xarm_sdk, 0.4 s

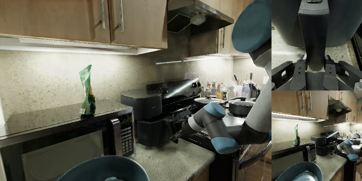R 619 -106 71, 71 4 -71, 5 -100 0, 30. Camera 171 466 450, 81 -57 -14, -58 -81 -5
arm.set_servo_cartesian([618.5, -105.9, 70.6, -179.8, -45.2, 2.9])
arm.set_gripper_position(304)

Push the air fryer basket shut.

arm.set_servo_cartesian([651.3, -104.0, 66.3, -179.7, -45.1, 2.8])
arm.set_gripper_position(0)
